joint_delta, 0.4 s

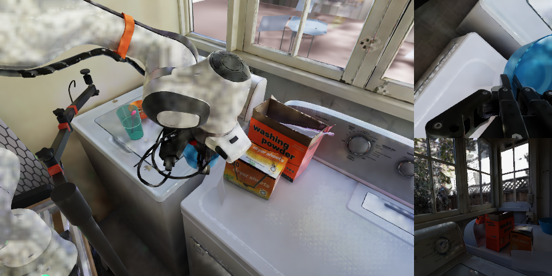R joints -15 -9 -4 -132 18 118 6, 457 -97 208, 1 30 -95, 57 78 25, 4. Camera 235 -459 685, 41 62 -67, 83 -56 0

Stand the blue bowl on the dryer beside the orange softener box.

R463568456567483485457497
